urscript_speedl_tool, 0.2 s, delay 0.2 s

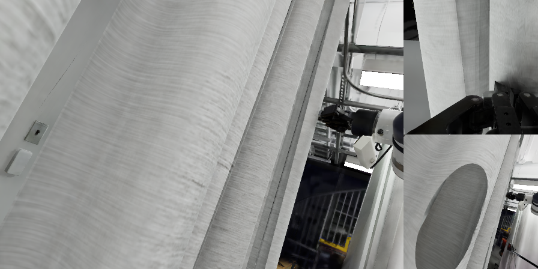R 221 -352 751, -77 -4 63, -63 -3 -78, 6. Camera 470, -9 -20 97, 91 -41 0

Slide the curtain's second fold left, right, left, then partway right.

speedl(in_tool([0.006, 0.009, 0.001, 0.00, 0.01, 0.01]), a=5)
rq_move(255)
